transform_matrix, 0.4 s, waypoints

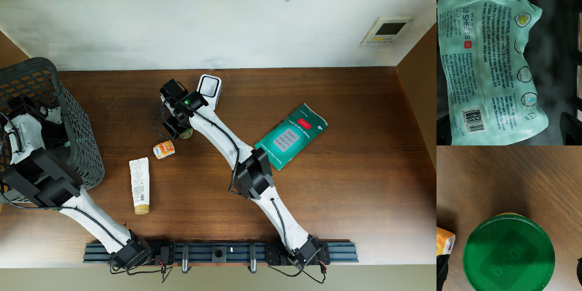R 446 135 94, 27 25 -93, 68 -74 0, 90. L 403 556 64, 23 0 -97, 37 -93 9, 83. Camera 49 -7 860, 37 1 -93, 0 -100 -2
right matrix: 0.685 0.676 0.273 0.446 0.630 -0.737 0.246 0.135 0.367 0.003 -0.930 0.094; gripper: 0.090
left matrix: 0.903 0.366 0.227 0.403 0.376 -0.927 -0.002 0.556 0.209 0.087 -0.974 0.064; gripper: 0.083

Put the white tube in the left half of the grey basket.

right matrix: 0.692 0.675 0.255 0.447 0.632 -0.738 0.236 0.140 0.348 -0.002 -0.938 0.064; gripper: 0.091
left matrix: 0.816 0.475 0.329 0.342 0.473 -0.876 0.092 0.550 0.332 0.080 -0.940 0.212
